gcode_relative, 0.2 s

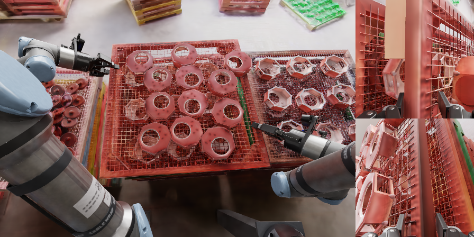R 420 -267 130, 57 65 -51, 4 -64 -77, 44. L 700 338 131, 22 -74 -63, 5 -64 77, 48. Camera 184 54 762, 39 -1 -92, -1 -100 1

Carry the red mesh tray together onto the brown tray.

T1 G91 G1 X0.8 Y-42.6 Z6.0 A0.0 B0.0 C-0.2 S4.4
T2 G91 G1 X3.2 Y-42.6 Z5.8 A0.0 B0.3 C-0.5 S7.9
